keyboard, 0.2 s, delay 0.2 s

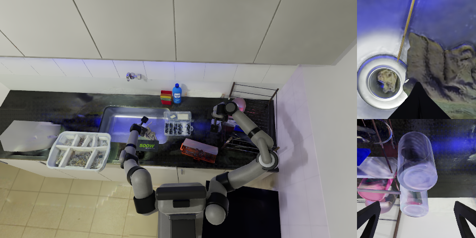R 210 1053 576, 16 95 27, -97 10 22, 89. L -310 1385 634, 15 95 27, 87 0 -49, 0. Camera 1282, -2 88 47, 100 2 0

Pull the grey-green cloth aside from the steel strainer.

R> f1 w2 k1 L> a1 f5 w2
